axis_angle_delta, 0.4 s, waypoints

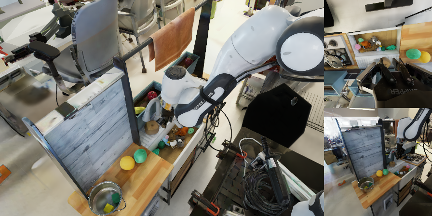R 629 -59 150, 14 -7 -99, 5 100 -7, 37. Camera 272 441 933, 41 -53 -74, -79 -61 0

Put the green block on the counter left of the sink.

position: 0.1 17.3 -0.3; rotation: -0.26 0.31 0.91 17.6; gripper: 3.7
